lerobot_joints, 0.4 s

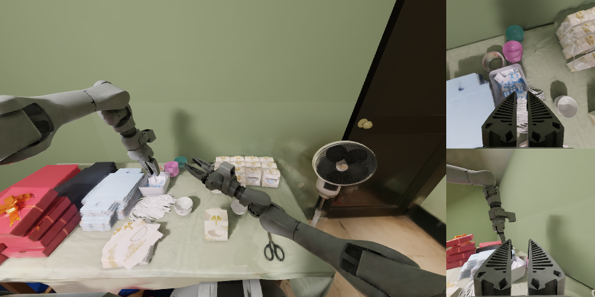R joints -44 -23 -55 -75 40 25 20, 457 169 220, 51 84 21, 85 -52 0, 46. L joints -20 50 85 -63 -65 79 -26, 489 365 144, 23 -11 -97, -30 -95 4, 28. Base. Camera -128 24 599, 89 0 -46, 0 -100 0
{"right_j1.pos": -43.8, "right_j2.pos": -23.5, "right_j3.pos": -54.6, "right_j4.pos": -75.5, "right_j5.pos": 39.8, "right_j6.pos": 25.4, "right_j7.pos": 20.1, "right_grip.pos": 38, "left_j1.pos": -20.2, "left_j2.pos": 50.1, "left_j3.pos": 85.4, "left_j4.pos": -63.0, "left_j5.pos": -65.3, "left_j6.pos": 79.1, "left_j7.pos": -25.8, "left_grip.pos": 23, "forward.pos": 0.0, "left.pos": 0.0, "turn_left.pos": 0.0}

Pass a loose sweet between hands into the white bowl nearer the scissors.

{"right_j1.pos": -43.8, "right_j2.pos": -23.5, "right_j3.pos": -54.6, "right_j4.pos": -75.5, "right_j5.pos": 39.8, "right_j6.pos": 25.4, "right_j7.pos": 20.1, "right_grip.pos": 38, "left_j1.pos": -27.9, "left_j2.pos": 45.5, "left_j3.pos": 93.3, "left_j4.pos": -62.3, "left_j5.pos": -67.6, "left_j6.pos": 79.3, "left_j7.pos": -32.3, "left_grip.pos": 20, "forward.pos": 0.0, "left.pos": 0.0, "turn_left.pos": 0.0}
